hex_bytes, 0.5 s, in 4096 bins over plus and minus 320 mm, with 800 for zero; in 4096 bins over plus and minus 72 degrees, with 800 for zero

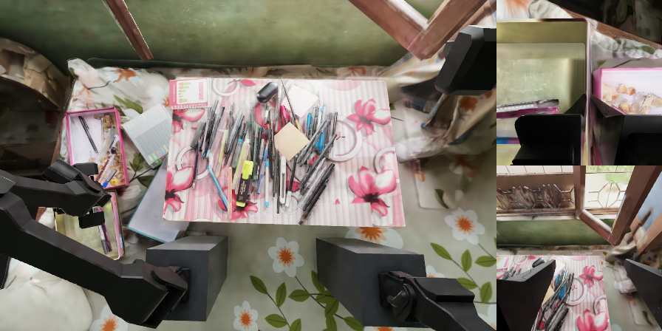R 291 262 202, 0 65 76, 100 2 -2, 86. L -529 728 58, -60 80 0, -18 -13 98, 1. Camera 634, -3 98 21, 100 3 0

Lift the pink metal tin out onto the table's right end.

8008008008008008000008C78076378067BA82FFFF
